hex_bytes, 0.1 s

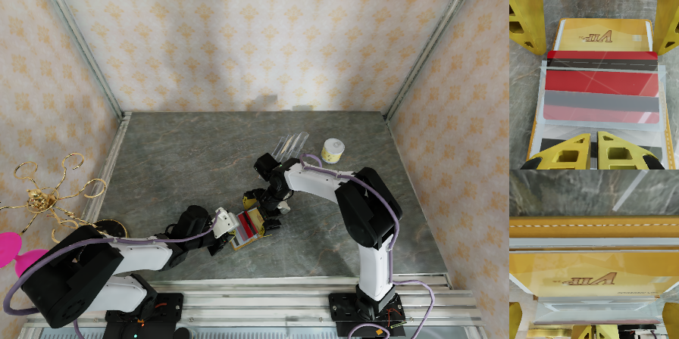R 12 804 349, -46 85 -26, 46 -2 -89, 91. L -54 809 313, 67 62 40, 50 2 -87, 0. Camera 829, 2 83 56, 100 -2 0

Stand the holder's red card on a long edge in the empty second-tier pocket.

800800800800800800041800800800800800800FFF
